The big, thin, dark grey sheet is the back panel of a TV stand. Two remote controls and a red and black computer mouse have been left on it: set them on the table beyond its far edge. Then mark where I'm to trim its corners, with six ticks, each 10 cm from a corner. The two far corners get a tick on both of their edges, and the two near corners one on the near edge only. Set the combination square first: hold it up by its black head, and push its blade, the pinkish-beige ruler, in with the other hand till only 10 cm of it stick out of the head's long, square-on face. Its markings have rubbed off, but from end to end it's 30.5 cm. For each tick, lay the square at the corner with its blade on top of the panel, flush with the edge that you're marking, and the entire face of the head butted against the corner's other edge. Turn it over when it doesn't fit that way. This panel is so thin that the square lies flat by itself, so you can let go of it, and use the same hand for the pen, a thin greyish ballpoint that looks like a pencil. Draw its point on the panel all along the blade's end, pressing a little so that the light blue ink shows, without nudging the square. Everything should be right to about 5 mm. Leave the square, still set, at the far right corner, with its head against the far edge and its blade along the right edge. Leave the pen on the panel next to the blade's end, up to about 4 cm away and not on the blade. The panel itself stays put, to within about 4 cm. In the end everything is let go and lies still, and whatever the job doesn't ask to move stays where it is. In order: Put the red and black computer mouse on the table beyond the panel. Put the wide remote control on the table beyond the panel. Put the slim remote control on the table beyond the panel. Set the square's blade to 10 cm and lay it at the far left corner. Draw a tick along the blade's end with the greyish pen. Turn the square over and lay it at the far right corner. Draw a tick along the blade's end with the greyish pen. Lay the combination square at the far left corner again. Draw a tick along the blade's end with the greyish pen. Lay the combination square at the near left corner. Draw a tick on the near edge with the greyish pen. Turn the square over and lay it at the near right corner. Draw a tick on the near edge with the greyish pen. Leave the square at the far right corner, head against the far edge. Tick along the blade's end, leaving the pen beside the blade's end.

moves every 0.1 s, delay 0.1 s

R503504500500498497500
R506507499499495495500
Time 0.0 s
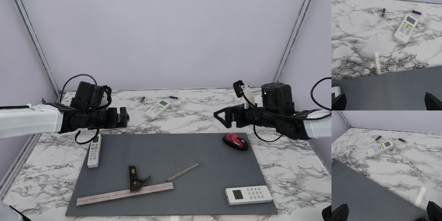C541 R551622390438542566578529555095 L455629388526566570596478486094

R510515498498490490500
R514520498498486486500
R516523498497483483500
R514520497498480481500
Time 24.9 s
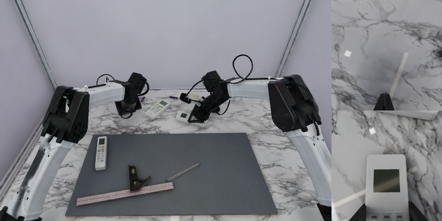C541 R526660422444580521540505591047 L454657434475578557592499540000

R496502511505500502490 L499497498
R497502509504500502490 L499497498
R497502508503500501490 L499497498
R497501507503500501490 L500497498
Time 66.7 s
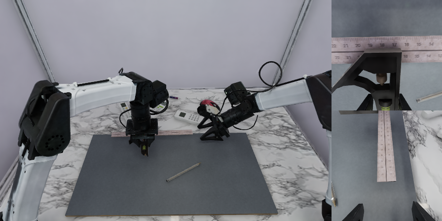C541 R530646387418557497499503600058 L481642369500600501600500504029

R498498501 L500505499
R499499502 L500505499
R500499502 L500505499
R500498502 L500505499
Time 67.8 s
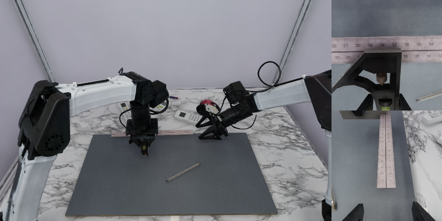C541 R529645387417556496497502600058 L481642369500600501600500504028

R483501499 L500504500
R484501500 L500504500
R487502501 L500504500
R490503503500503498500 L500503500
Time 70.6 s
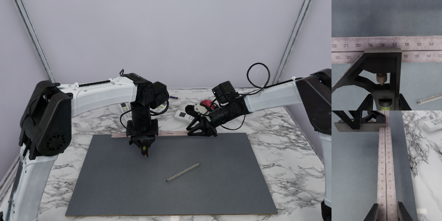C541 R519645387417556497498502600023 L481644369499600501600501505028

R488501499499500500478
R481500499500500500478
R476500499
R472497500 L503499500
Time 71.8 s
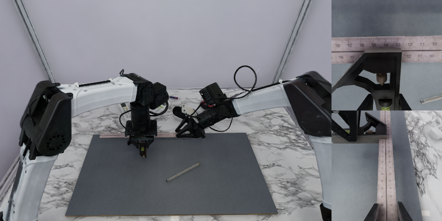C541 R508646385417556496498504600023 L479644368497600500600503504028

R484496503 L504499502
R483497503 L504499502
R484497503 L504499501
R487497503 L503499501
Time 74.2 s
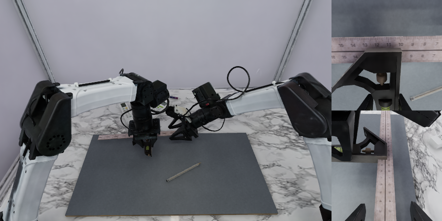C541 R502645386417556497496499600055 L486643369509600500600491504028

R543498507496504500500 L471504499501500511490
R553494509494506502500 L461505501501500511490
R549485510495507504500 L459505502500500510490
R538471513495509508512 L449503504501500509490
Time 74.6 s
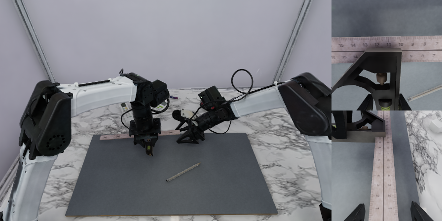C541 R511651388419559499500502600055 L484644369507600499600493504028

R526464514495510511512 L442497509503501507490
R523464515493511512508 L437494510504502506490
R518470510492509510500 L449493508504502506490
R523471512491511510500 L451495508504503506490
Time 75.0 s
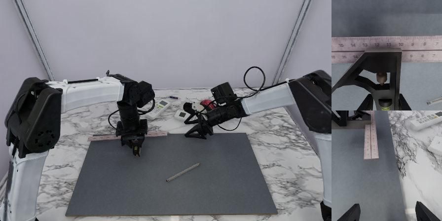C541 R519646394415553507510503599067 L469645371505600498600495506028

R524471512490512511500 L451499507504504507490
R527468513489513513500 L445502505502504506490
R523470511491511511500 L451501503501503506490
R524468511491511512500 L449500505502503506490
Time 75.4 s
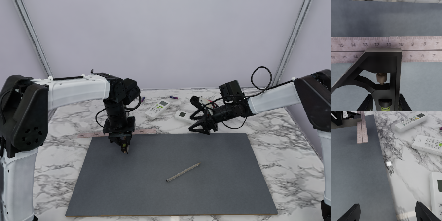C541 R523644399413548513519509598067 L460645374505600499600495505028

R525468510491511512500 L449500504502504506490
R529467511490512514500 L445501503502505506490
R526470509492510512500 L453500501501504506490
R527469510492510512500 L452500502501503506490
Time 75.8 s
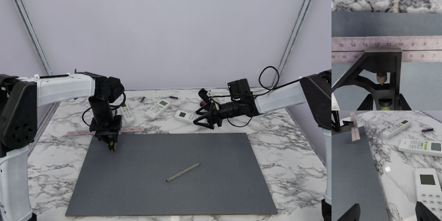C541 R529640404412542520529516594067 L448646376505600500600495505028

R528468508492510513500 L452501502501504506490
R532466509491511514500 L447502502501505505490
R528470506492509512500 L454502499501504505490
R529468507492510513500 L453505499500503505490
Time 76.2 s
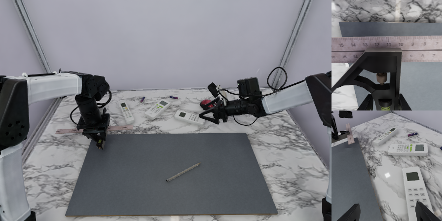C541 R537636409411535529538524589067 L435646379504600501600496505028

R531468506492510514500 L455508499500505505490
R535467505491511516500 L452511500500505505490
R543463507491512518500 L455518500500504505490
R546460507491513519500 L460524499500503505490
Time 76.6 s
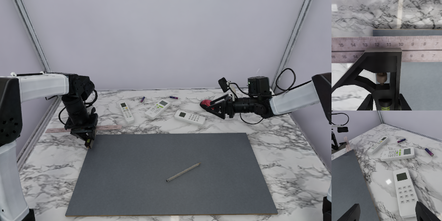C541 R545632413411528537545534583067 L424648381504600502600496504028

R540462504492510517500 L472525496499504505490
R541461501493509518500 L482523495499504505490
R542461499493509519500 L488521494498504505490
R541465496492508518500 L489521494498503505490
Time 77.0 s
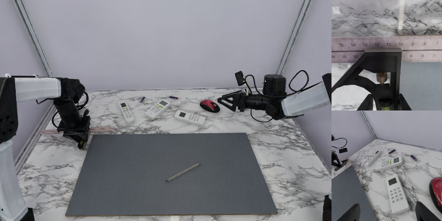C541 R556626416413518546548545575067 L420651382504600504600496502028

R541464495493508518500 L489519493497502505490
R537464493494507516500 L489518492496501505490
R533466491495505515500 L489516491495501505490
R530470491495504513500 L489516490495501505490
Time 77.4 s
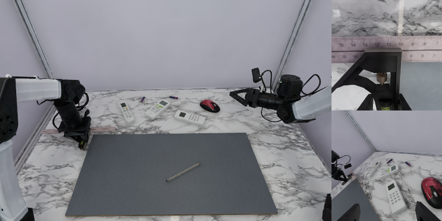C541 R566621417415509552548554569067 L420652383504600505600496502028

R526474491496504511500 L489516490495501505490
R522478490495503509500 L489516490495501505490
R519480490496502508500 L489515491496501505490
R518481491497502507500 L491510493497500504490
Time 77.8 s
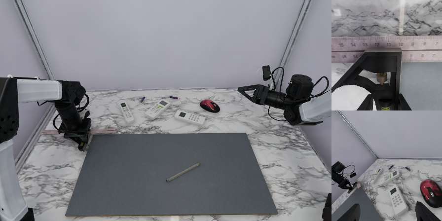C541 R572616416417503556546560565067 L419655381502600503600498501028

R517483491497502507500 L493504496
R517485491496502506500 L497499500
R517485491496502506500 L499498501
R516485492497502505500 L501498500
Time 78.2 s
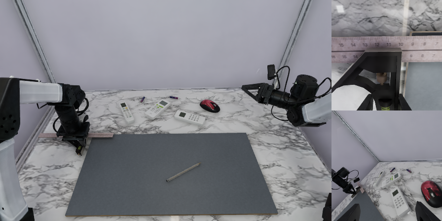C541 R574615416418500557544563564067 L417657380500600501600500501028

R513487492497502504500 L501498499
R511489493497501503500 L501498499
R509490493497501503500 L501498499
R509490493498501502500 L501498499
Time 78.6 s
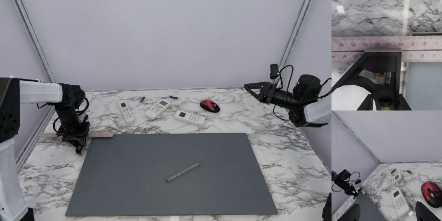C541 R576613415418499557543564563067 L417657380500600502600500501028

R509490493498501502500 L501498499
R508491494 L501498499
R505496496 L501498500
R501502498497500501500 L501498500
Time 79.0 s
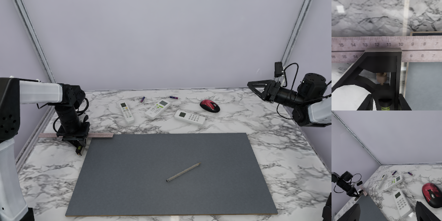C541 R578609414419497558543564564067 L417657380500600501600500501028

R499507500496500501500 L501498500
R499506501 L501498500
R500505501 L501498500
R500504501 L501498500
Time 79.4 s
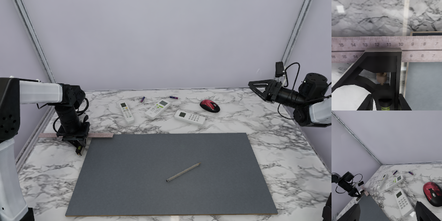C541 R578610413419498558543566562067 L417657380500600501600500501028

R500503501 L501498500
R500503501
R500502501 L501498500
R500502501
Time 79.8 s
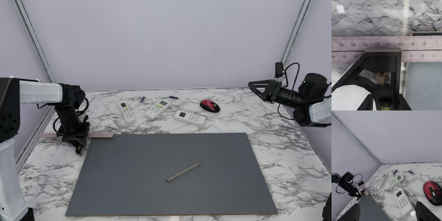C541 R578610413419498558542566561067 L417657380500600501600500501028

R500502501
R500502501 L502499500
R499502501 L503500500
R499502501 L505502500
L505504501
L505505501
L506506501501500499490
L505506501
L504506501
L504504503
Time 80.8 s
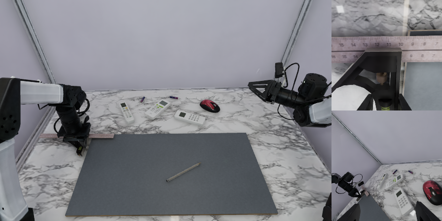C541 R578611414419499558542567561067 L417657380500600501600500500028

L504503504
L505503504
L506503504
L508503503
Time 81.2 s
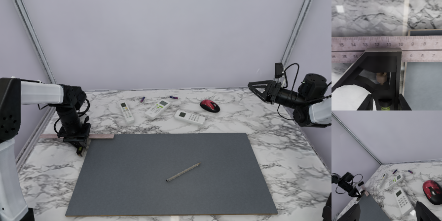C541 R578611414419499558542567561067 L418657380500600502600500500028

L508503502
L506503501
L505503501
L503503501
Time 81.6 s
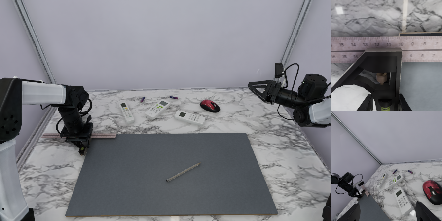C541 R578611414419499558542567561067 L420657380500600502600500500028

L502503501
L502503501
L502503501
L501503501
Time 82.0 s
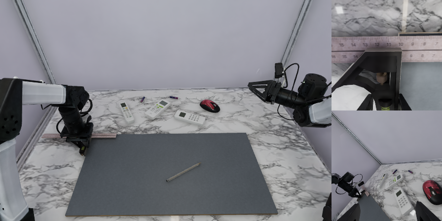C541 R578611414419499558542567561067 L420657380500600502600500501028

L501503501
L501502501
L501502501
L501502501
L501502501
L501502501
L501502501
L501502501
L501502501500500500530
L501502501500500500530
L503492500500501499528
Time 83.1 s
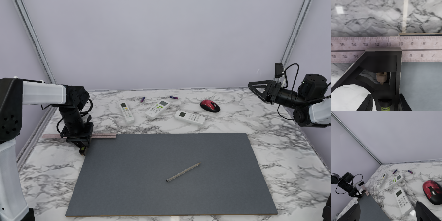C541 R578611414419499558542567561067 L421657382500600505600500501056

L502484493
L514474486501505497483
L528466479503510495483
L539472472505513494488
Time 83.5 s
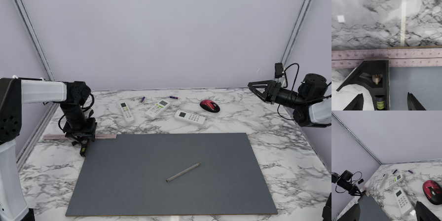C541 R578611414419499558542567561067 L423652385501599511600499498046

L543486468503514494500
L538504468501512495500
L536512472501511495500
L537512476503511494500
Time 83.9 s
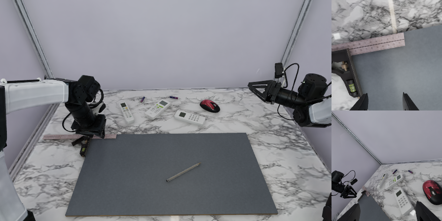C541 R578611414419499558542567561067 L439645379510597521598494481040

L537508480505511494500
L539505482507511493500
L540505483507510493500
L538507482507509493500
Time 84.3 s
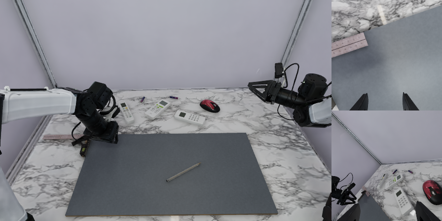C541 R578611414419499558542567561067 L453645375520594528594490466040

L538507483507510493500
L538507484508510493500
L536506486507509493500
L538506486508510493500
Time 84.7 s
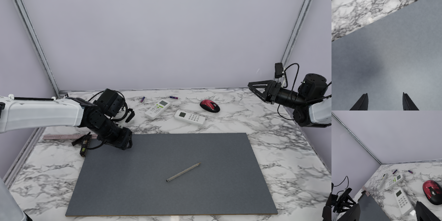C541 R578611414419499558542567561067 L465645371529590534588489455040

L538505486508510493500
L536506486509510494500
L537506487509510494500
L536507488509510494500
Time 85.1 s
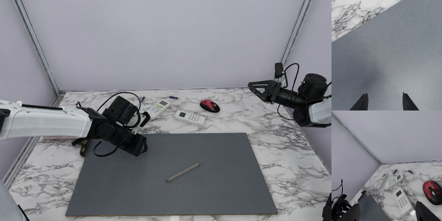C541 R578611414419499558542567561067 L480644367541583538580487442040

L535509489509509495500
L535513489509510496500
L534518489509510498500
L532519490509510498500
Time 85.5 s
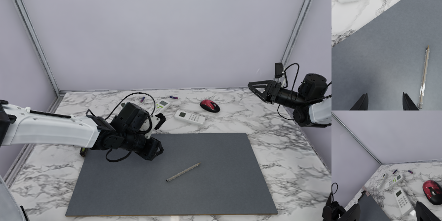C541 R578611414419499558542567561067 L496641363555573541570487430040

L533517491510510498500
L535516491510510498500
L534515492510510498500
L535512493511510497500
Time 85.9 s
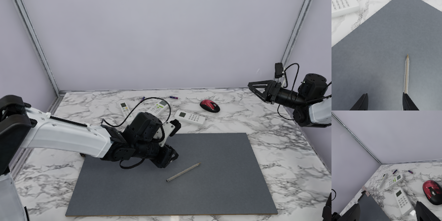C541 R578611414419499558542567561067 L508644358563566541561491421040

L533505497512509495500
L531500501512508494500
L525500502511506495500
L519506503509505497500
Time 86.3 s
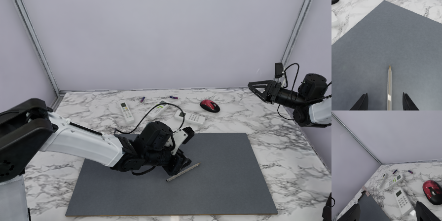C541 R578611414419499558542567561067 L519644356571558540552495415040

L513512503507504498500
L507514504505502500500
L502517504503501501500
L499517503501500503500
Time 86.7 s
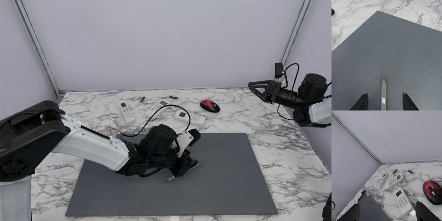C541 R578611414419499558542567561067 L522644355574554541550497413040

L497519503500500504500
L495523502500500505500
L495522503500500505500
L495520503500500505500
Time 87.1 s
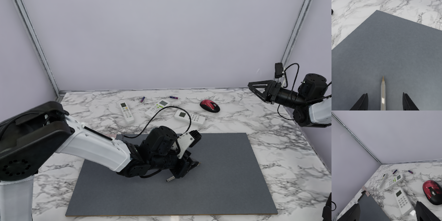C541 R578611414419499558542567561067 L523646355574554540549498413040

L495519503500500505500
L495517503500499504500
L495516503500499504500
L495515503500499504500
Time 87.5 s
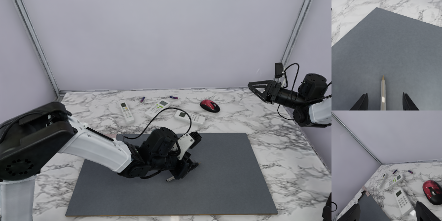C541 R578611414419499558542567561067 L523647355573555540549498413040

L495514503500499503500
L495515502500500503500
L495513502500500503500
L495510502
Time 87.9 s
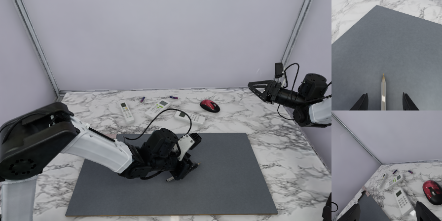C541 R578611414419499558542567561067 L522650356572556540549499413040

L496505501
L497503500
L497503500
L497503500
